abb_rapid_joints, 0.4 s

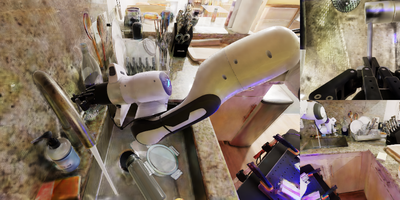R joints 35 60 5 -72 -12 202 6, 716 600 306, 68 64 -35, -68 73 4, 9. Camera 247 611 669, 59 -43 -68, -58 -82 2
MoveAbsJ [34.8,60.5,4.7,-72.4,-12.0,202.4,6.4], vmax, fine, tool0;
g_MoveTo 9.0;

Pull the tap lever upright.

MoveAbsJ [35.8,59.2,3.3,-74.6,-10.8,203.7,7.3], vmax, fine, tool0;
g_MoveTo 0.1;
